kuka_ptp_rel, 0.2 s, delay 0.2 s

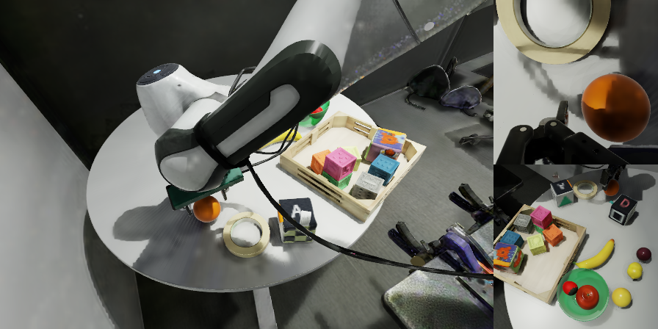R joints 41 55 3 -75 -3 129 47, 537 499 52, -2 -2 -100, 2 100 -2, 88. Camera 164 528 547, 65 -25 -72, -44 -89 -9

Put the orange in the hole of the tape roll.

PTP_REL {A1 0.03, A2 -0.10, A3 -0.01, A4 -0.36, A5 0.00, A6 0.27, A7 0.04}
